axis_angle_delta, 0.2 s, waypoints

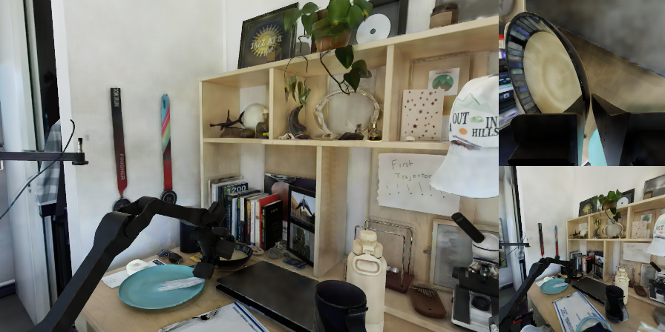R 536 206 56, 45 28 -85, -73 -44 -53, 6. Camera 17 -568 507, 65 75 -11, 76 -65 0

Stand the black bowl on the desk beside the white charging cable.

position: -0.1 0.0 -1.0; rotation: -0.60 0.79 0.13 0.6; gripper: 0.0
